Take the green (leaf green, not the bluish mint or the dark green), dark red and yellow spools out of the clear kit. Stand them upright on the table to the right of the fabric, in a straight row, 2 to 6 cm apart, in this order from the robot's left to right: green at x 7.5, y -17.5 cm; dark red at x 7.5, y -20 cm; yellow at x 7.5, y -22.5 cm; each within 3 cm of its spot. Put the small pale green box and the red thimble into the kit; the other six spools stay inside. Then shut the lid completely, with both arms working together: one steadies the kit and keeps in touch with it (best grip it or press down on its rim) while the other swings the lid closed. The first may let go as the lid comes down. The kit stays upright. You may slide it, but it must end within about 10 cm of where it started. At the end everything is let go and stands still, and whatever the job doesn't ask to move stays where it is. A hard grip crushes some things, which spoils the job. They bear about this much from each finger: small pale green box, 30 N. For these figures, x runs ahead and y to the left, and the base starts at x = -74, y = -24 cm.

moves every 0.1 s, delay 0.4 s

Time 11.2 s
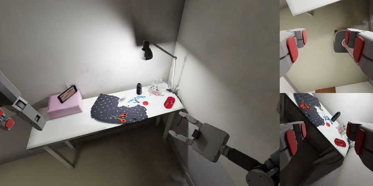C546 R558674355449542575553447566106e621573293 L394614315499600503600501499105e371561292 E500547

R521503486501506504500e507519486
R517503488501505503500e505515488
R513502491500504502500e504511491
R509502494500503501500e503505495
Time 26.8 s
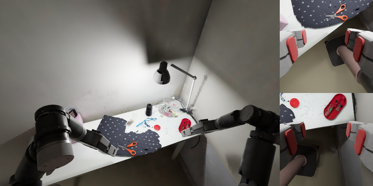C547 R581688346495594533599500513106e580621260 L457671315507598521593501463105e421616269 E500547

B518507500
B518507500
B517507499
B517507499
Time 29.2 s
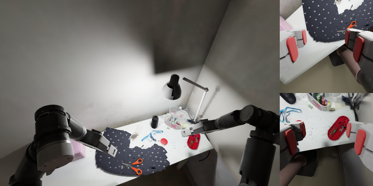C546 R585685348495594533599500512106e583618262 L460667318507598521593501463105e424612271 E500547

B517507499
B517507499
B518507500
B518507500
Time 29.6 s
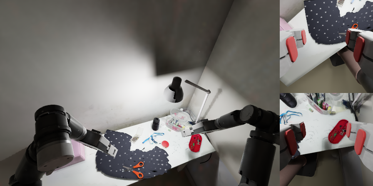C546 R583686347495594533599500513106e581619261 L458668316507598521593501463105e422613270 E500547

B518507499
B518507499
B517507499
B517507500
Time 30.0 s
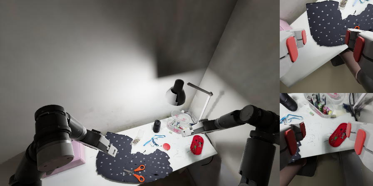C547 R586687346495594533599500513106e584620260 L462669315507598521593501463104e426614269 E500547

B517507500
B517507499
B517507499
B517507499
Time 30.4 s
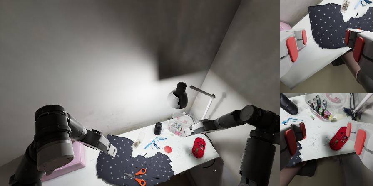C546 R582684346495594533599500513106e580617260 L457666315507598521593501463105e422612269 E500547

B517507500
B518507500
B513505500
B508503500
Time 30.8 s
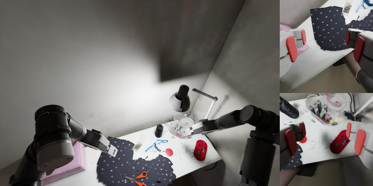C546 R581685347495594533599500513106e579618261 L457667316507598521593501463105e421613270 E500547

hold
hold
hold
hold
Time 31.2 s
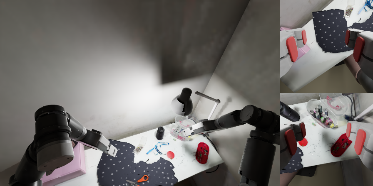C546 R584686348495594533599500513106e582619262 L459668317507598521593501463104e424613270 E500547

hold
hold
hold
hold
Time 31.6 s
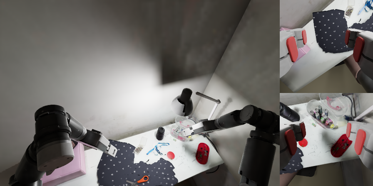C546 R582683347495594533599500513106e580616261 L457666316507598521593501463105e422611269 E500547

hold
hold
hold
hold
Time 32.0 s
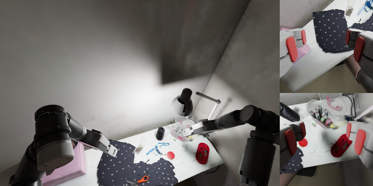C546 R582683347495594533599500513106e580616261 L457666316507598521593501463105e422611269 E500547

hold
hold
hold
hold
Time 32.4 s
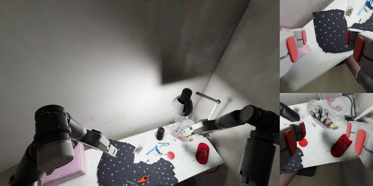C546 R582683347495594533599500513106e580616261 L457666316507598521593501463104e422611269 E500547

hold
hold
hold
hold
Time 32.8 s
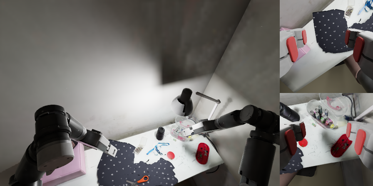C546 R582683347495594533599500513106e580616261 L457666316507598521593501463105e422611269 E500547

hold
hold
hold
hold
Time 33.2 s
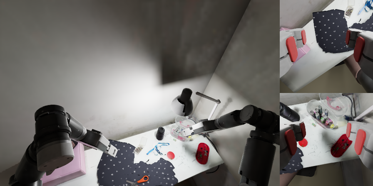C546 R582683347495594533599500513106e580616261 L457666316507598521593501463105e422611269 E500547

hold
hold
hold
hold
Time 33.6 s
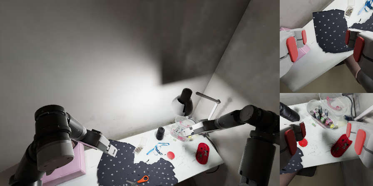C546 R582683347495594533599500513106e580616261 L457666316507598521593501463104e422611269 E500547

hold
hold
hold
hold
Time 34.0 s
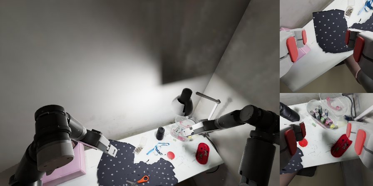C546 R582683347495594533599500513106e580616261 L457666316507598521593501463105e422611269 E500547

hold
hold
hold
hold
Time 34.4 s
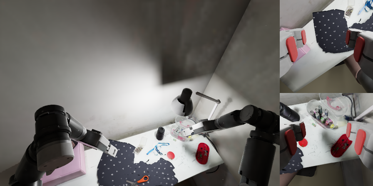C546 R582683347495594533599500513106e580616261 L457666316507598521593501463105e422611269 E500547

hold
hold
hold
hold
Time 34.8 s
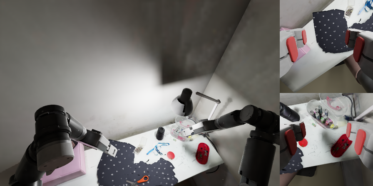C546 R582683347495594533599500513106e580616261 L457666316507598521593501463104e422611269 E500547

hold
hold
hold
hold
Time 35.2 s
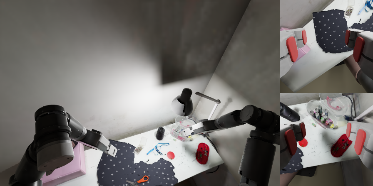C546 R582683347495594533599500513106e580616261 L457666316507598521593501463105e422611269 E500547

hold
hold
hold
hold
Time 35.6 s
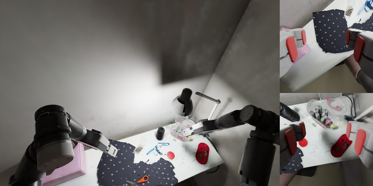C546 R582683347495594533599500513106e580616261 L457666316507598521593501463105e422611269 E500547

hold
hold
hold
hold
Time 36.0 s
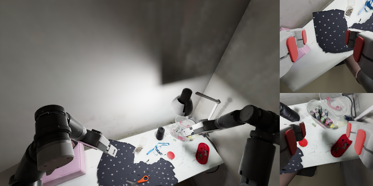C546 R582683347495594533599500513106e580616261 L457666316507598521593501463104e422611269 E500547

hold
hold
hold
hold
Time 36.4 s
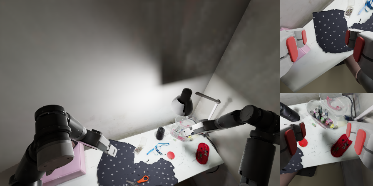C546 R582683347495594533599500513106e580616261 L457666316507598521593501463105e422611269 E500547

hold
hold
hold
hold
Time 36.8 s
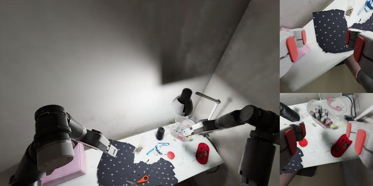C546 R582683347495594533599500513106e580616261 L457666316507598521593501463105e422611269 E500547

hold
hold
hold
hold
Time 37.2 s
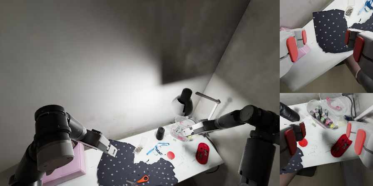C546 R582683347495594533599500513106e580616261 L457666316507598521593501463105e422611269 E500547

hold
hold
hold
hold
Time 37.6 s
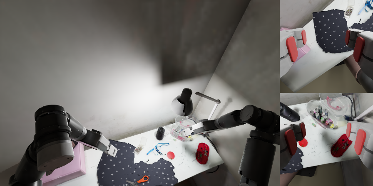C546 R582683347495594533599500513106e580616261 L457666316507598521593501463106e422611269 E500547

hold
hold
hold
hold
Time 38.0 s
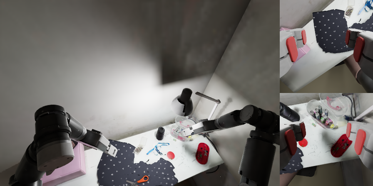C546 R582683347495594533599500513106e580616261 L457666316507598521593501463105e422611269 E500547

hold
hold
hold
hold
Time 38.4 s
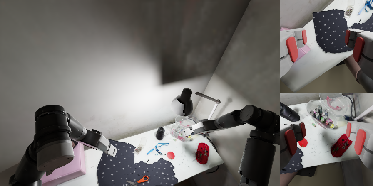C546 R582683347495594533599500513106e580616261 L457666316507598521593501463105e422611269 E500547

hold
hold
hold
R500502502500502501460
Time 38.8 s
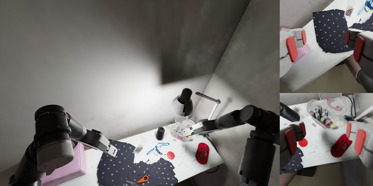C546 R582683347495594533599500513106e580616261 L457666316507598521593501463106e422611269 E500547

R501505504501504501460
R500506506502507502460
R497507508502509504460
R496508509502510504500
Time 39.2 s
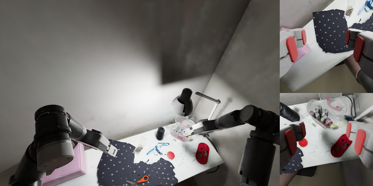C546 R582683347495594533599500513088e580616261 L457666316507598521593501463105e422611269 E500547

R496508509503511504500
R496506508502509503500
R496507508502509503500
R496507510503510504500
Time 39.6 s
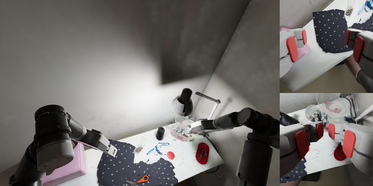C546 R581686351495593537600505501023e577616259 L457666316507598521593501463105e422611269 E500547

R497507508502509504500
R497507508502510504500
R496508509503511504500
R496507508502509503500
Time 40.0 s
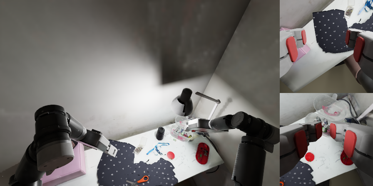C546 R580689355496591542598510486025e573616256 L457666316507598521593501463106e422611269 E500547

R496507508502509503500e500501497
R496507509503509503500e503502496
R497507507502508503500
R498504504501505502500
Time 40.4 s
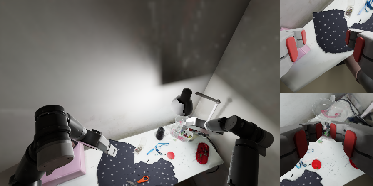C546 R579692359498589545594517471025e569615254 L457666316507598521593501463105e422611269 E500547

R498504504501504502500
R498505505501506502500
R497505505501505502500e505502499
R498505505501504502500e509504499
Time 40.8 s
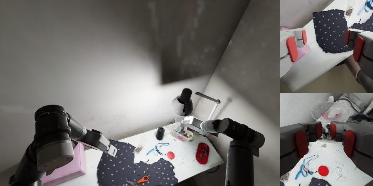C546 R577694363500587549589522460025e569615253 L457666316507598521593501463104e422611269 E500547

R501503503
R501502502501501500500
R501503502
R500505502500501500500
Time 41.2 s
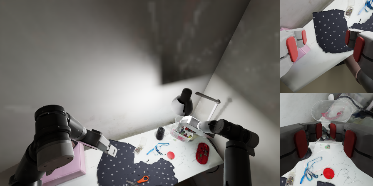C546 R576697365501587550585526453025e568615253 L457666316507598521593501463105e422611269 E500547

R501504502500502501500
R501503502e508503501
R501503502e509503501
R501502502
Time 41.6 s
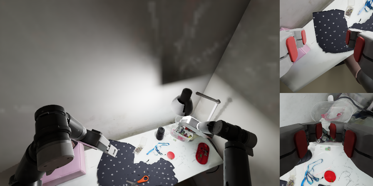C546 R576698366502586551584527452025e569615253 L457666316507598521593501463105e422611269 E500547

R500502502500501500500
R501502502
R501502501
R500502501
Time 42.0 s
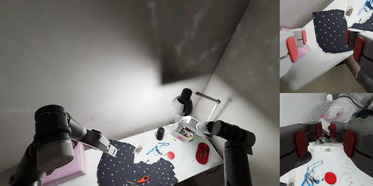C546 R577700367502586550583527451025e571616253 L457666316507598521593501463104e422611269 E500547

hold
R500502500
R500502501
R500502501
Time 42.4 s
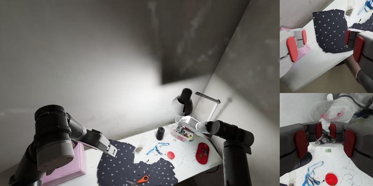C546 R576701367502586551582527450025e571616254 L457666316507598521593501463105e422611269 E500547

R500502500
R500502500
R500502501
R500502501
